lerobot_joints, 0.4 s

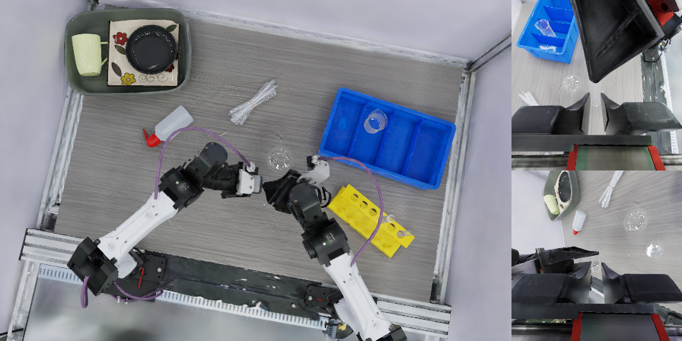R joints 37 75 70 -36 -2 54, 272 -49 241, 58 50 -65, -3 -78 -63, 20. L joints -35 88 69 -23 43 30, 268 -8 201, 6 -87 -49, -100 -8 1, 20. Camera 147 -22 1526, 12 1 -99, 18 -98 1
{"right_j1.pos": 37.4, "right_j2.pos": 74.8, "right_j3.pos": 70.3, "right_j4.pos": -35.9, "right_j5.pos": -2.0, "right_j6.pos": 53.5, "right_grip.pos": 23, "left_j1.pos": -35.2, "left_j2.pos": 87.8, "left_j3.pos": 69.2, "left_j4.pos": -23.1, "left_j5.pos": 42.7, "left_j6.pos": 30.4, "left_grip.pos": 23}

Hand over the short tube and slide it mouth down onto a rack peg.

{"right_j1.pos": 37.4, "right_j2.pos": 74.8, "right_j3.pos": 70.3, "right_j4.pos": -35.9, "right_j5.pos": -2.0, "right_j6.pos": 53.5, "right_grip.pos": 0, "left_j1.pos": -34.9, "left_j2.pos": 87.5, "left_j3.pos": 69.3, "left_j4.pos": -23.7, "left_j5.pos": 43.0, "left_j6.pos": 30.8, "left_grip.pos": 56}
